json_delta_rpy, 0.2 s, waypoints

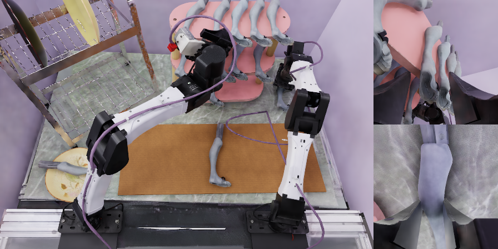R 562 -418 17, 41 -17 -90, -39 -92 0, 29. L 464 -92 377, 100 2 3, -2 -44 90, 58. Camera -184 19 944, 52 -2 -86, 0 -100 3

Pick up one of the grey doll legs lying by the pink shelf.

{"right": {"position": {"x": 0.1, "y": -0.1, "z": 2.4}, "rotation": {"roll": 0.0, "pitch": -0.1, "yaw": 0.0}, "grip": 0.00}, "left": {"position": {"x": 0.0, "y": -1.1, "z": -1.2}, "rotation": {"roll": 0.4, "pitch": -0.1, "yaw": 0.1}, "grip": 0.77}}
